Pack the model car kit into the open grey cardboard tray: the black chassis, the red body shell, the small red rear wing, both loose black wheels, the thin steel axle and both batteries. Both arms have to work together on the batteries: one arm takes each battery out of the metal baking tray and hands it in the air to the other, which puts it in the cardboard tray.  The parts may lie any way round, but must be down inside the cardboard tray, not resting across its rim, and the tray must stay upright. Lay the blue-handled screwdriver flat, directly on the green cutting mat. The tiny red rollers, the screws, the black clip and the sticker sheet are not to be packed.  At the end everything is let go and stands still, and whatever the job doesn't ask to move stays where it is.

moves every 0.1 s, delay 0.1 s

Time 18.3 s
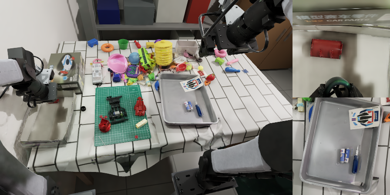C550 R554565352491587549598500519094 L413634349491592539598502519022

L504516510507503499490
L505511509507503498490
L505507509507502498490
L505506508506502498490
L506505505504501498490
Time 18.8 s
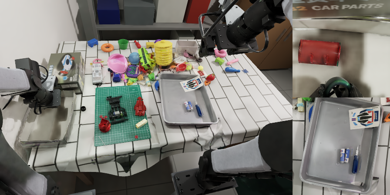C550 R554565352491587549598500519094 L413640350491591540598502518022

L506504502503501498490
L506502502503501498490
L506501502503501498490
L506499503504501498490
L506499503504501498490
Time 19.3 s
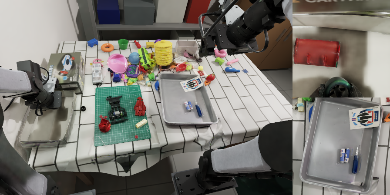C550 R554565352491587549598500519094 L413642349491592539598502518022

L506499503504501498490
L506498504504501498490
L505497504503501498490
L504495504503500498490
L503496503
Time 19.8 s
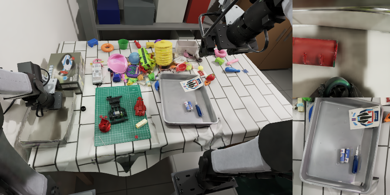C550 R554565352491587549598500519094 L414643350492591541598501517022

L502496502
L501496501
L500496501
L499497501
L499497500
